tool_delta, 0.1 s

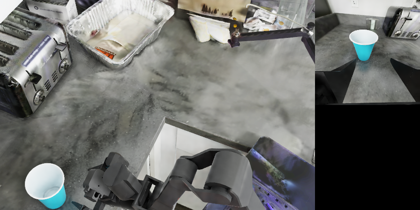R -184 920 388, -80 47 36, 36 -9 93, 85. Camera 1022, 0 82 57, 100 0 0

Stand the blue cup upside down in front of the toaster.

R504479501507505508501
